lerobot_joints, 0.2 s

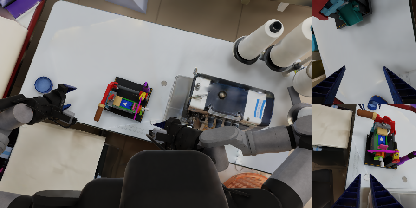R joints -58 -60 95 -134 -3 38 -50, 240 4 140, 28 68 -67, 96 -20 20, 21. L joints -12 73 -35 -86 112 31 -128, 374 345 72, 39 -45 -80, -70 42 -58, 85. Camera 145 -1 1159, 18 0 -98, 0 -100 0
{"right_j1.pos": -57.6, "right_j2.pos": -59.7, "right_j3.pos": 95.0, "right_j4.pos": -134.5, "right_j5.pos": -2.6, "right_j6.pos": 38.2, "right_j7.pos": -49.8, "right_grip.pos": 20, "left_j1.pos": -11.7, "left_j2.pos": 72.6, "left_j3.pos": -35.1, "left_j4.pos": -85.8, "left_j5.pos": 112.1, "left_j6.pos": 31.1, "left_j7.pos": -127.7, "left_grip.pos": 82}

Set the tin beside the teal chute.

{"right_j1.pos": -57.6, "right_j2.pos": -59.7, "right_j3.pos": 95.0, "right_j4.pos": -134.5, "right_j5.pos": -2.6, "right_j6.pos": 38.2, "right_j7.pos": -49.8, "right_grip.pos": 21, "left_j1.pos": -14.9, "left_j2.pos": 73.2, "left_j3.pos": -37.0, "left_j4.pos": -83.6, "left_j5.pos": 109.0, "left_j6.pos": 33.2, "left_j7.pos": -127.3, "left_grip.pos": 83}
